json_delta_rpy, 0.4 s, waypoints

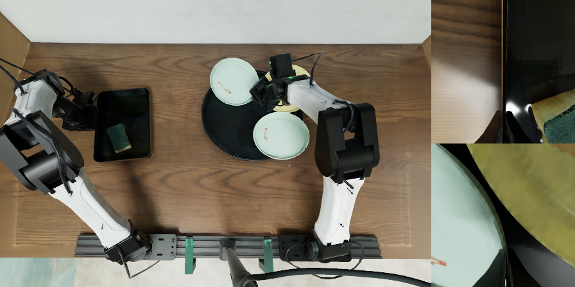R 501 -100 27, 34 38 -86, -57 -65 -51, 3. L 374 445 40, 0 -17 -99, 12 -98 17, 3. Camera 63 36 787, 32 0 -95, 1 -100 0

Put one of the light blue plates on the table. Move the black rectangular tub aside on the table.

{"right": {"position": {"x": -10.7, "y": 29.6, "z": 53.9}, "rotation": {"roll": -1.4, "pitch": 0.2, "yaw": 2.1}, "grip": 0.00}, "left": {"position": {"x": -26.7, "y": 30.7, "z": 44.0}, "rotation": {"roll": -2.1, "pitch": -0.7, "yaw": 2.3}, "grip": 0.00}}
